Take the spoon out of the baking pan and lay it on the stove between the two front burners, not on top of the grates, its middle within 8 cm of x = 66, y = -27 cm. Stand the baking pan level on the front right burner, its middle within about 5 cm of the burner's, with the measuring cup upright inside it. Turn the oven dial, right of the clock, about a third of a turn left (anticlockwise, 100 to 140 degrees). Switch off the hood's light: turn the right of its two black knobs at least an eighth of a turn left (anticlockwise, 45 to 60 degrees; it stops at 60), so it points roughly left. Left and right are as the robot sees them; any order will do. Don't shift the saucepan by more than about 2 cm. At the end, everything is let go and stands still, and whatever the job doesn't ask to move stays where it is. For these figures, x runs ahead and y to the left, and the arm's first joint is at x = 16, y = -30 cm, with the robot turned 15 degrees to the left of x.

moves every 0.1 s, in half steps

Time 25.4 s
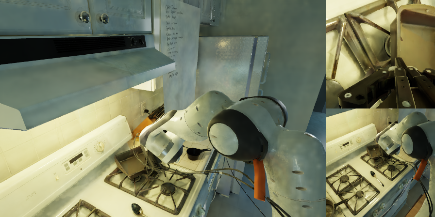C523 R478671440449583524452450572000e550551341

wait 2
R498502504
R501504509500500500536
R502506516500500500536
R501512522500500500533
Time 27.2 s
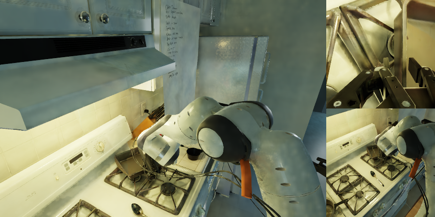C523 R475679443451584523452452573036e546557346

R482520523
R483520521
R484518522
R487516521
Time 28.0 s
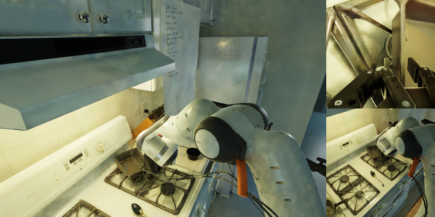C523 R473681445449583523452451573029e544559349

R498506510502500501467
R500500504502500501476
R500498500500500500486
R498494499500500500491
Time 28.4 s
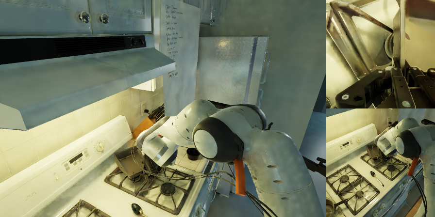C523 R473682446449583523452451573009e544560350

R501494498500500500491
R501494498500500500491
R501494498
R501494498
R501494498
R501494498
R501494498
R501494498
R501494498
R501494498
R501494498
R501496498
R501496498
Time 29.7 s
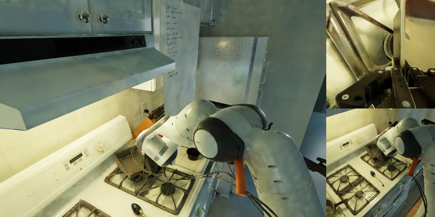C523 R473682447449583523452451572009e544560350

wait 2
R502502496
R502502496
R502502496
R502502496
R502496494
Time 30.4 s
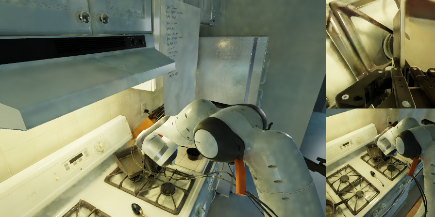C523 R473681447449583523452451572009e544560350

R504490495
R508476492496500498491
R513464490
R520454483493500497491
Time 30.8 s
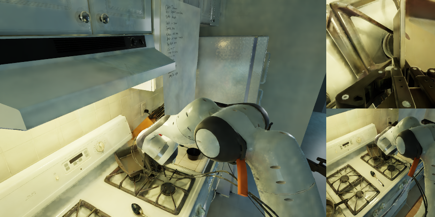C523 R474679446450584523452452573009e545558348

R527450477491498496491
R525456476490498498491
R523464477492498499491
R514478482494500500491
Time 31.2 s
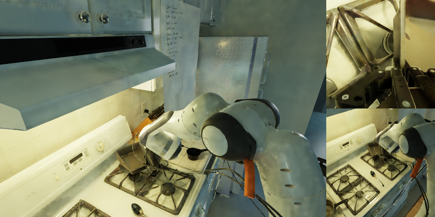C523 R477672445451585520451455574009e548554345

R508490486
R502498490
R500500494
hold
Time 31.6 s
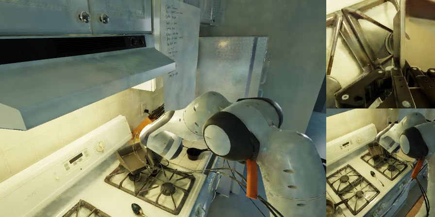C523 R478672443452585519451456575009e549553344

hold
hold
hold
hold
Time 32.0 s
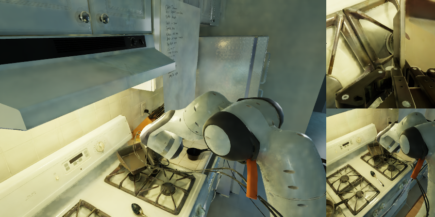C523 R478672443452586518451456575009e549553343

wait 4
R509502495
R518502488500498500491
R539504473500494500491
R559504458500492500491
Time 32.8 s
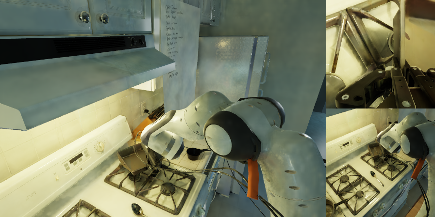C523 R480672441452586518450457575009e550552343

R575502445502490501491
R585500438502488501491
R568496446503490503491
R567494444503490503491
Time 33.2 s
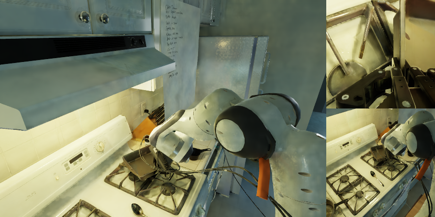C523 R491674435453587516447458574009e555548339

R570496443503490503491
R557496452503490503491
R563496448503490503491
R567494448505490504491
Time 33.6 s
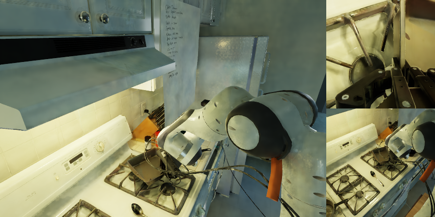C523 R500674428452587514444458572009e560545335

R557494457505490504491
R563494453505490504491
R567494450506490502491
R557492457506492502491
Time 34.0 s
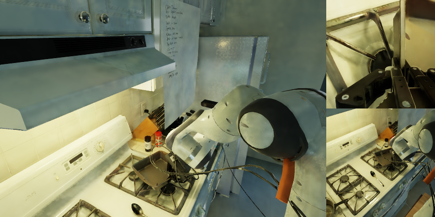C523 R509675421452587512442458570009e564542331

R556494459505492504491
R550494463505492504491
R549494466505492504491
R539494475505494504491
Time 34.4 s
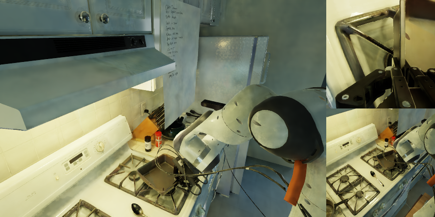C523 R516676415452587511440458568009e568541328

R529498482505494504491
R523502488505496504491
R519506491505496504491
R518506494505496504491
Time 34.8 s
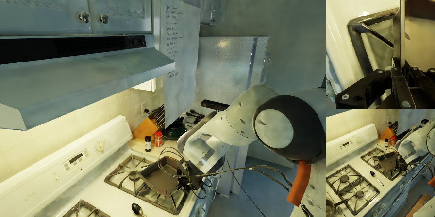C523 R519678412452587510439458567009e570540327

R513508499506496502491
R509510504506498502491
R506512507506498502491
R505512509506498502491
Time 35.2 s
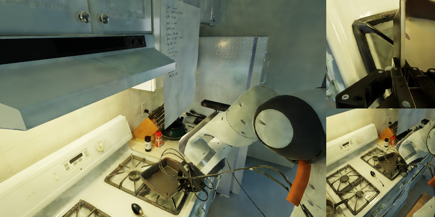C523 R520679411451587510439458567009e570540327

R504512510
R504510510504498502531
R503510512504498502531
R503508512504498502530
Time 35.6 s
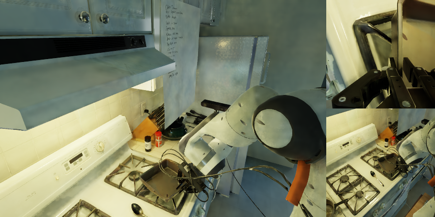C523 R520679411450586510439457566024e570540327

R503508512504500502521
R504508510504500500512
R502510510
R500510506
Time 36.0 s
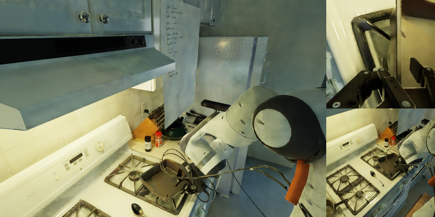C523 R521679412449586511439455565040e569540327

R498510504
R499508502
R501504503
R503500503
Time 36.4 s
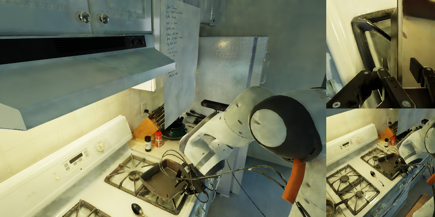C523 R520680412450586511438456565040e569541328

R506498502
R504498502
hold
hold
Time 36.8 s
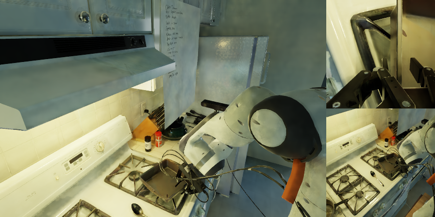C523 R520680413450586511438456565040e569541328

hold
hold
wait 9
R507484494497500501505
R513470495499500502505
